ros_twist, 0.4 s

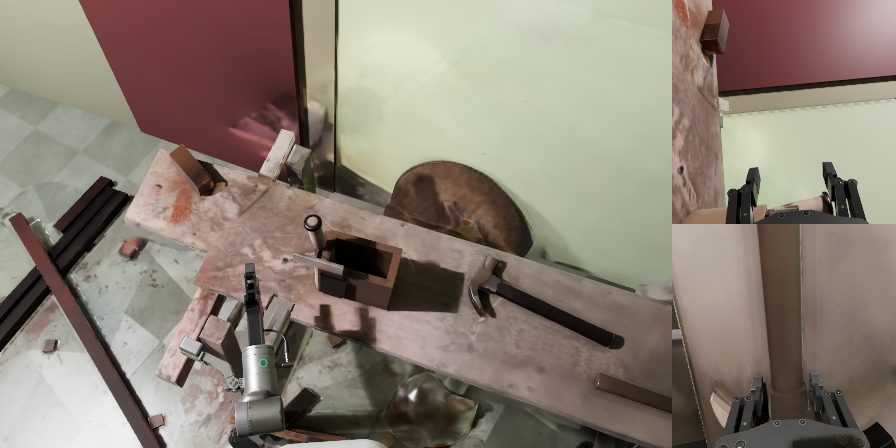R 205 -744 12, 22 10 -97, 91 -37 17, 44. L 475 143 168, 100 9 2, -1 -1 100, 61. Camera 48 10 1171, 47 -3 -88, -4 -100 1

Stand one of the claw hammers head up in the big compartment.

right_twist: {linear: {x: 0.000, y: 0.000, z: -0.001}, angular: {x: 0.01, y: -0.01, z: 0.01}}
right_gripper: {position: 0.000}
left_twist: {linear: {x: 0.000, y: 0.000, z: 0.000}, angular: {x: 0.00, y: 0.00, z: 0.00}}
left_gripper: {position: 0.062}
